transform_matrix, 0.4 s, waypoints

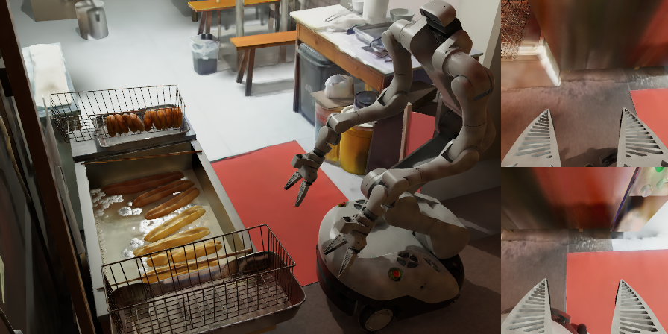R 425 -229 -278, 48 -1 -88, 0 -100 1, 118. L 442 235 -261, 52 0 -85, -1 -100 -1, 119. Base. Camera 1195 1500 1173, -26 -78 -56, -95 31 0
right matrix: 0.879 0.001 0.476 0.425 0.005 -1.000 -0.008 -0.229 0.476 0.009 -0.879 -0.278; gripper: 0.118
left matrix: 0.852 -0.007 0.523 0.442 -0.010 -1.000 0.001 0.235 0.523 -0.006 -0.852 -0.261; gripper: 0.119
base: 0.000 0.000 0.000

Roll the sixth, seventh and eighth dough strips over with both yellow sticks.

right matrix: 0.879 0.001 0.476 0.426 0.005 -1.000 -0.008 -0.229 0.476 0.009 -0.879 -0.277
left matrix: 0.852 -0.007 0.523 0.442 -0.010 -1.000 0.001 0.236 0.523 -0.006 -0.852 -0.261
base: 0.019 -0.006 0.004
